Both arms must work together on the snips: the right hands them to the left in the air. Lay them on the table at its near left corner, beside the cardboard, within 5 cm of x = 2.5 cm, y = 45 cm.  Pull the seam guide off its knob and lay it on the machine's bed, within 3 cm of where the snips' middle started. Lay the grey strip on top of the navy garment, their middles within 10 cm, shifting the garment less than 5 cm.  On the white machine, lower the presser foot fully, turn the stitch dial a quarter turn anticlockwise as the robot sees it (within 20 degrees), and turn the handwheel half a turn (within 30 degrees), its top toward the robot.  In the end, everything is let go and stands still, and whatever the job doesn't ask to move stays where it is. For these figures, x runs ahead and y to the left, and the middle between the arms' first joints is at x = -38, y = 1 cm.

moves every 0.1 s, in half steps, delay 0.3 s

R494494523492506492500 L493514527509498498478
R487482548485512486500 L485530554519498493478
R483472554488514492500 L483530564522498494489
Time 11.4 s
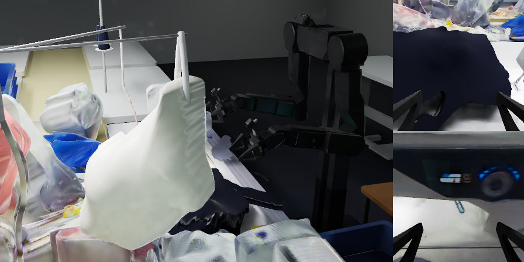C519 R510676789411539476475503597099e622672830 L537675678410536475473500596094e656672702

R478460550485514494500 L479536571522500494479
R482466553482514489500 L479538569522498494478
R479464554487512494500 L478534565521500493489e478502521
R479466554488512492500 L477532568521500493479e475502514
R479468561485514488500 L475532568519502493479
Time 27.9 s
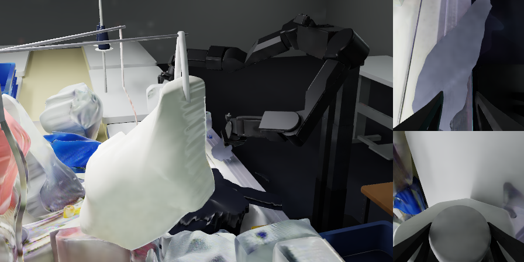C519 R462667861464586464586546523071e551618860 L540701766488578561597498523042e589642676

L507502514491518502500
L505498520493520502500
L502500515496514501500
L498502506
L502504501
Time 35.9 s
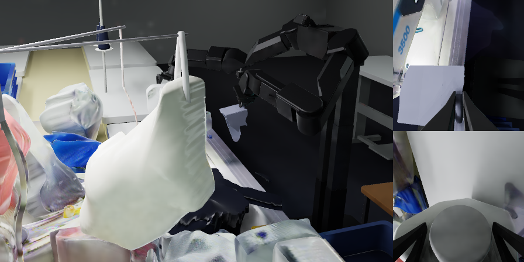C519 R462667861463586464585547523088e551619860 L548646738480582554594499535009e598618646

hold
hold
hold
hold
hold
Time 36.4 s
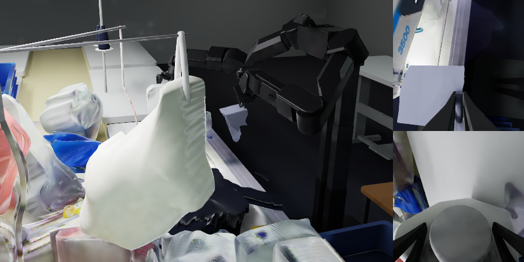C519 R462667861463585464585547523088e551619860 L548646738480582554594500535009e598618646

hold
hold
hold
hold
hold
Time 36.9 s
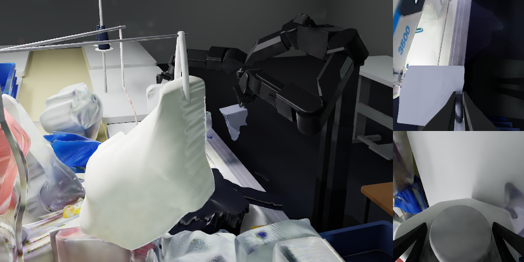C519 R462667861463585464585547523088e551619860 L548646738480582554594500535009e598618646

hold
hold
hold
hold
hold
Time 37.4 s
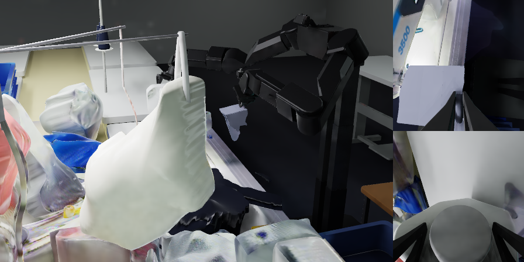C519 R462667861463585464585547523088e551619860 L548646738480582554594500535009e598618646

hold
hold
hold
hold
hold
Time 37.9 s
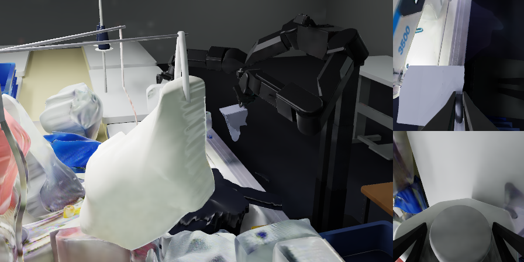C519 R462667861463585464585547523088e551619860 L548646738480582554594500535009e598618646

hold
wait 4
R500500500500500500475 L500500469
R500500500500500500475 L500498440
R502502501500500500488 L493500409497494497492
R500500500500500500493 L487498432496492499492
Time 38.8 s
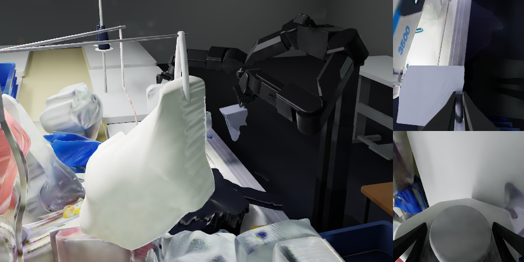C519 R462667861463586464585547523076e551619860 L549646739481581555595500532009e600617645

R500502500500500500492 L483500440498492499492
R500502500500500500492 L489500433
L484502405498490499492
L481502426496488499492
R500500500497500512490 L475502437498490501492
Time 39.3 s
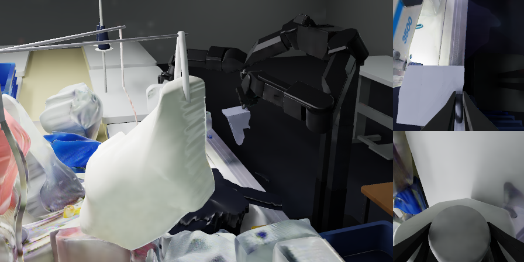C519 R462667861464586464586546523072e552619860 L551645726483581556596500529009e607613639

R498500499494500523490 L471500438498494506492
R498498499492500529490 L459504412496488507492
R499498498495500528490 L446506407493486511492
R499498498495500528490 L438506417492484512492
R499498498495500528490 L437506427492486514492
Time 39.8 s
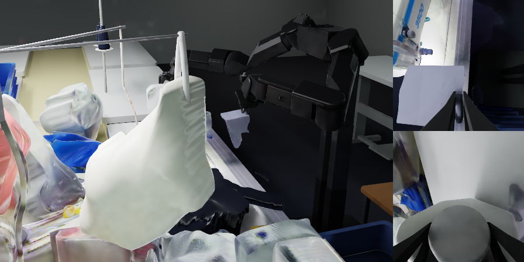C519 R462667861454579460580557521072e556625861 L547645711478581555595504531009e613609634

R498498499493500527490 L433506434491486516492
R498498499493502527490 L429508441493486517492
R498498499495502526490 L429506450496488515492
R498498499498502516490 L455504467498490508492
R498500499498502516490 L454504463495490509492e492516508
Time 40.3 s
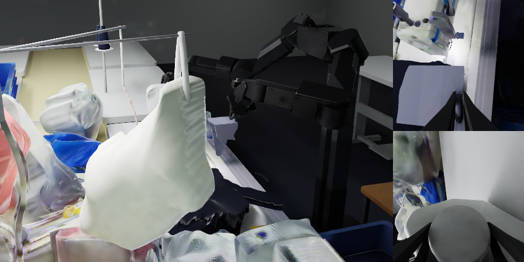C519 R462667861436562455563576516072e565635862 L532646696462580546590521538009e614608634

R498498499494502521490 L442506455493490517492e489518511
R498498499493502525490 L430510452498486516492
R500502500496502514490 L464520463497490503492
R500502500496502514490 L462516463498490506492
R501502498494500521490 L446512456496490515492
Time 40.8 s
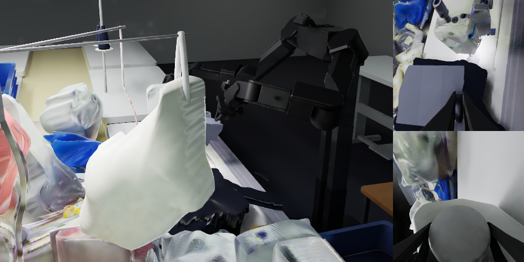C519 R461666861426547452547587512072e570642860 L518646689448575540584537541009e611610636

R498500499493502525490 L435516449496488514492
R500506500497502512490 L462514465497490505492
R500506500496500514490 L464510455496490507492
R501502498494500523490 L455512442494492513492
R500504500494502523490 L453518436497488510492
